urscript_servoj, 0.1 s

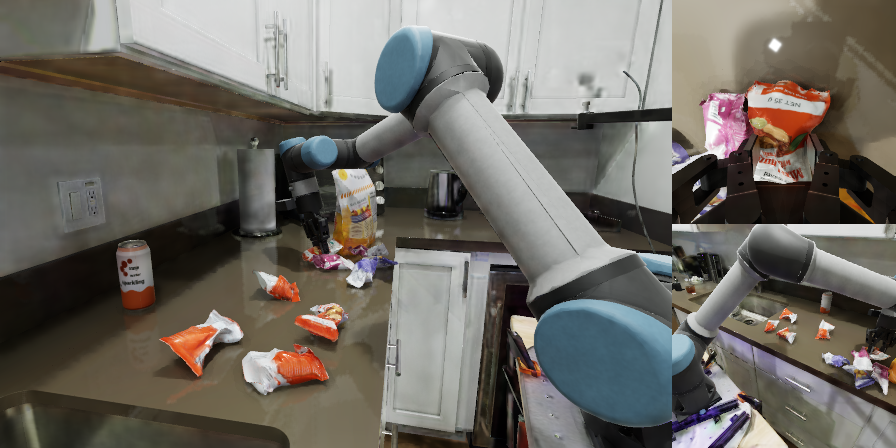R joints -218 -45 64 -98 -101 -85, 626 -373 40, -27 -4 -96, 73 -66 -18, 42. Camera 237 513 321, 35 -91 -21, -93 -36 1
servoj([-3.7964, -0.7812, 1.1192, -1.7164, -1.7700, -1.4866])
rq_move(129)

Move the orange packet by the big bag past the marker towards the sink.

servoj([-3.7950, -0.7946, 1.1067, -1.6901, -1.7697, -1.4852])
rq_move(249)
